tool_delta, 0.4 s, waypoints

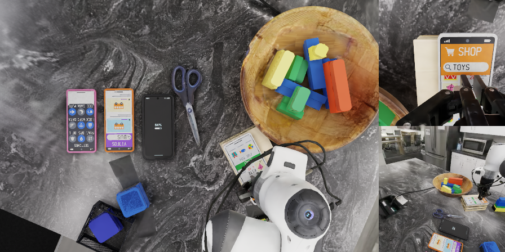R 166 878 -134, -2 100 0, -89 -2 -46, 12. Camera 972, 0 100 -1, 100 0 0

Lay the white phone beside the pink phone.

R488499497502501499560
